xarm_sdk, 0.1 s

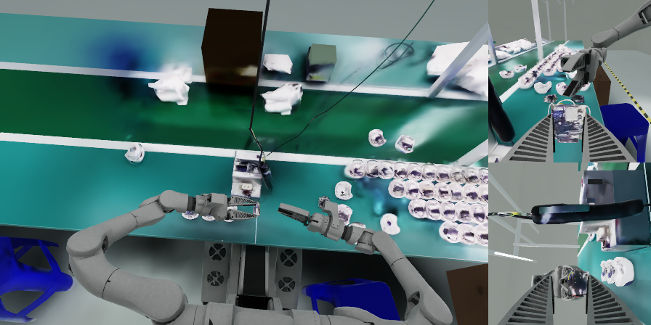R 408 -89 184, 29 96 1, 2 0 -100, 47. L 399 24 169, 8 -95 -31, -100 -8 -1, 41. Camera 35 57 1306, 45 2 -89, 7 -100 2
right.set_servo_cartesian([408.3, -88.8, 183.8, -89.6, -1.2, -17.2])
right.set_gripper_position(336)
left.set_servo_cartesian([399.3, 23.8, 168.7, -178.3, -72.2, -87.2])
left.set_gripper_position(289)

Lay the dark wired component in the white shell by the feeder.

right.set_servo_cartesian([397.8, -114.2, 176.3, -89.9, -0.2, -17.2])
right.set_gripper_position(345)
left.set_servo_cartesian([404.9, 40.8, 165.1, -178.4, -62.6, -86.8])
left.set_gripper_position(237)
